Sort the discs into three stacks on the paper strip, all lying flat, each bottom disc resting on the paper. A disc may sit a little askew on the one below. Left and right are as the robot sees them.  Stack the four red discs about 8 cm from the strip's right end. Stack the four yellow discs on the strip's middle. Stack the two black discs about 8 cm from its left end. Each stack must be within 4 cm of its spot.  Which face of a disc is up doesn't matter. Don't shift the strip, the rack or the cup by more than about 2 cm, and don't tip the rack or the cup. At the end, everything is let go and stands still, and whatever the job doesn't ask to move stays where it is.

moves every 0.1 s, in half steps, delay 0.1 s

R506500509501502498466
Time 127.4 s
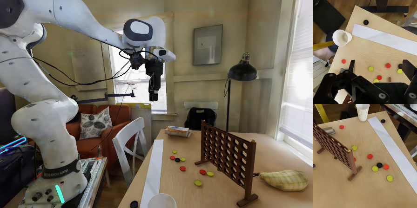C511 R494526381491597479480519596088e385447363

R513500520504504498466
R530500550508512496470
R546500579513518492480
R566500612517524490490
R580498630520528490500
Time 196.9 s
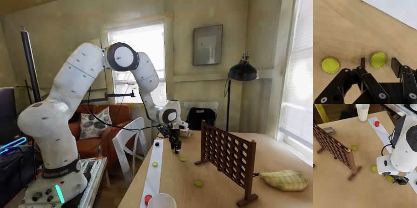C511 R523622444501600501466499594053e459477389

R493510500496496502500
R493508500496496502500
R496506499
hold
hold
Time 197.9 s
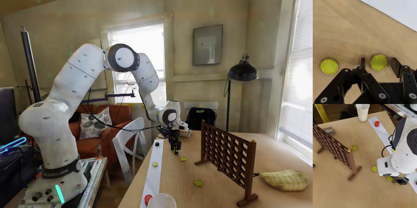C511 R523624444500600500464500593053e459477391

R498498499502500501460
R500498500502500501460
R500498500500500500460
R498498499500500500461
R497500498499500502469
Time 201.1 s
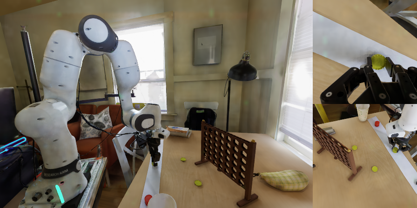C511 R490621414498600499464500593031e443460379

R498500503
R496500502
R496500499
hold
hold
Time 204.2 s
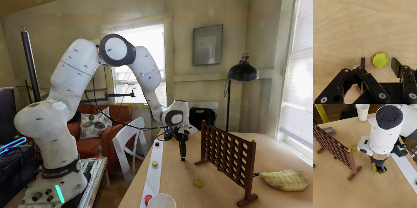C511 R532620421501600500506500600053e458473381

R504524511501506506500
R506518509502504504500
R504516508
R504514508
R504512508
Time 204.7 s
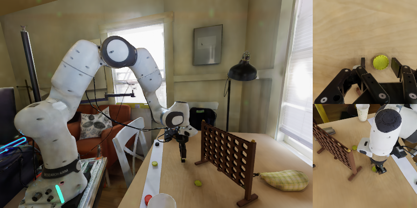C511 R532622421501600500507500600053e460475382

R504512508
R504512508
R502510507
R502506504
hold
hold
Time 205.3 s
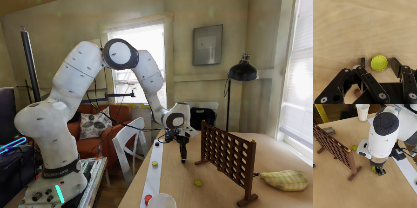C511 R533624423500600501509499600053e461476383

R497496498
R495496496
R495496496
R495496496
R497496498
R498496499
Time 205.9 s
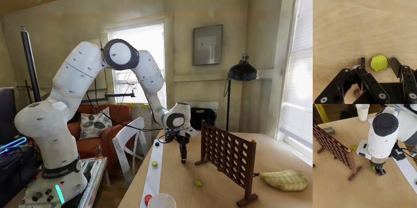C511 R533624423499600501508499600053e461476383

R498496499
R498496499
R498496499
R498496499
R498496499
R498496499
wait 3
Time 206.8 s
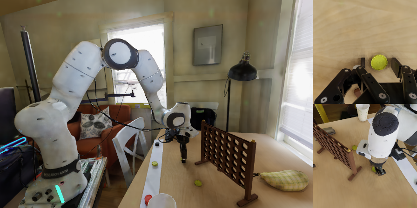C511 R533623423499600500508500600053e461476383

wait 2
R496502499500500500460
R496502499500500500460
R497502500500500500460
R498502499500500500461
R498502499500500500469
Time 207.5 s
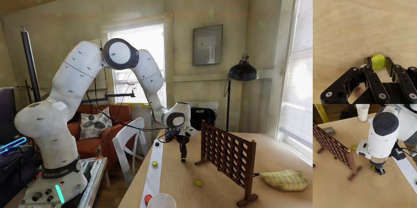C511 R533623423499600500508500600031e461476383

R498502499500500500469
R498490499500500500469
R498478499
R491456498
R485438496
R452434491
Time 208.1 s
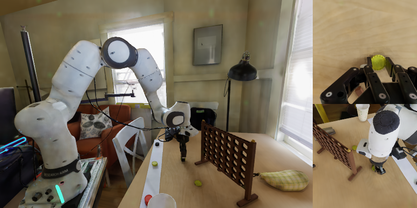C511 R532620422499600500508500600031e458473382

R418438486
R371456476
R340472467
R332482467
R334486468502504494490
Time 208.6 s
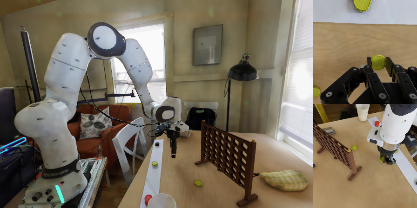C511 R511614418497600499506501600031e448463380

R364490475502506494490
R390492483503506492490
R433498492503504492490
R463506500503504492490
R491512506503504492490
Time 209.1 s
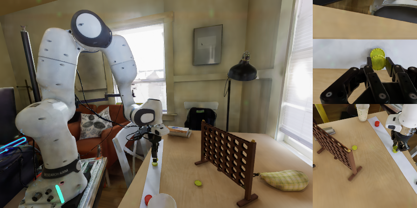C511 R489615413496600499508502600031e438457378

R506518509503502492490
R514518511503502492490
R516522512503502492490
R516520515502502494490
R515518516502500494490
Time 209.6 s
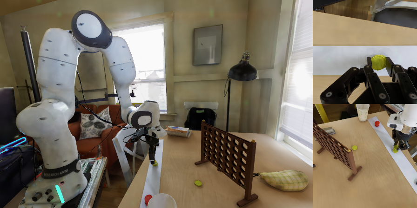C511 R488617412497600499508501600031e438457379

R517512518502500494490
R520510517504502495490
R520508517504502495490
R521506516504502495490
R519506514
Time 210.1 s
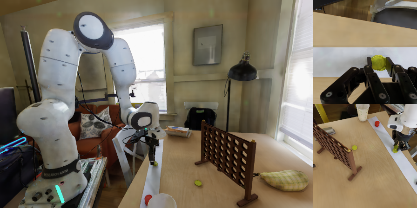C511 R488619413498600499508501600031e440458379

R516506509
R511504506
R505502504
hold
hold
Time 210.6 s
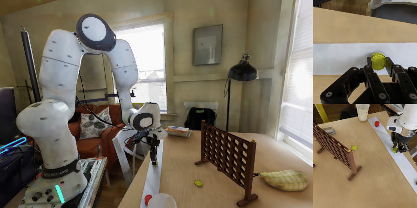C511 R490620414499600500509500600031e441459380

hold
hold
hold
hold
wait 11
R500498497498500499522
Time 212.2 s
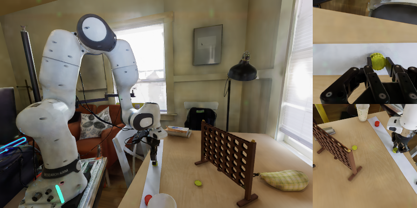C511 R490620414499600500509500600031e442459380

R500498497498500499522
R498498496498500499522
R498498496500500500514
R500492497500500500505
R498484499
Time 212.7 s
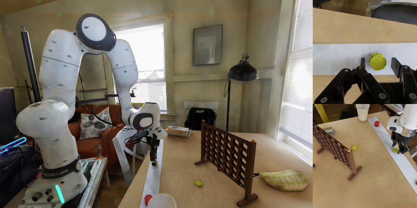C511 R490619414499600500509500600053e441459379

R508472493
R513460490
R541460466
R567462448
R607476420
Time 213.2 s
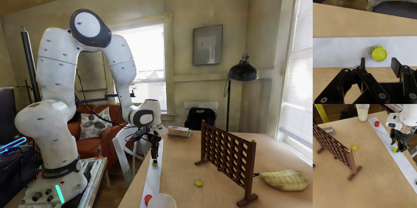C511 R493614411501600500510500600053e438457377

R638488406
R660502397
R669516394502496504500
R664532405502496507500
R655544414504496508500
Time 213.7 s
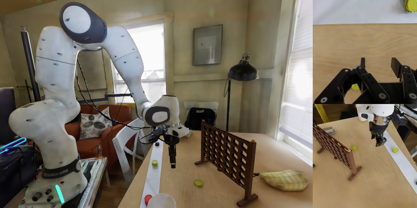C511 R518608391503600498510502599053e442458369

R632554434504496508500
R613560450505496506500
R579564474505496506500
R554566491505496506500
R533564502505496506500
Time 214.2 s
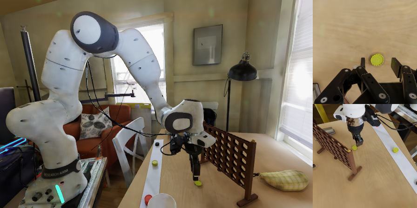C511 R538614376502600498511502599053e455467364

R522560507505496506500
R517554508505496506500
R515548506505496504500
R514540505505496504500
R514536505503496502500
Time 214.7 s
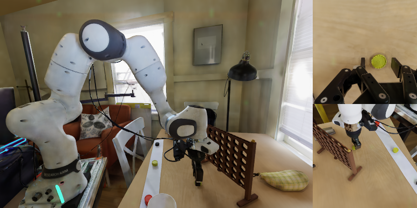C511 R539620377500600498510502599053e459471363

R515530504
R515528504
R515526504
R514526505
R514526505
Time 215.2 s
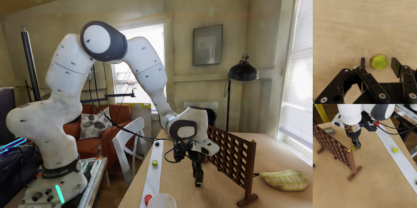C511 R539620376500600498510502599053e460472363

R511524506
R509518504
R506508505
R505500504
R502496504
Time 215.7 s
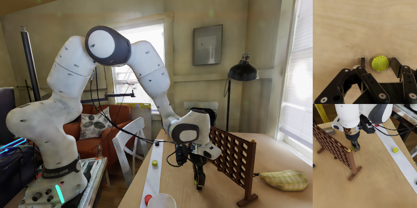C511 R541624377499600500508501600053e463475363

R499496502
R497498500
R496498499
R497498498
R496498499
R496498499
R496498499
R496498499
R496498499
R496498499
R496498499
R497496500
R497496500
R498496499
R498496499
R498494499500500500460
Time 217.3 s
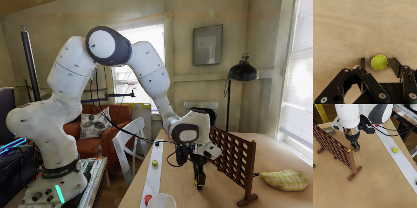C511 R541624377499600500509500600053e463475363

R498492499500500500460
R498494499500500500460
R497496500500500500461
R497498500502500501469
R500500500502500501469
